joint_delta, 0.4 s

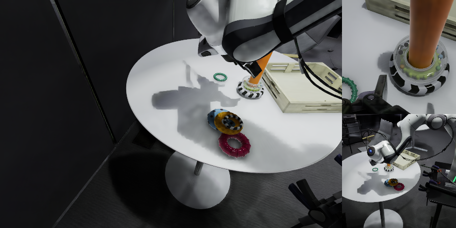R joints 16 42 4 -91 -47 108 -44, 641 55 125, 0 -71 -70, -100 0 0, 88. Camera 282 521 439, 62 -30 -72, -42 -91 1

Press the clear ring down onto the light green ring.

R499502498501503502496500
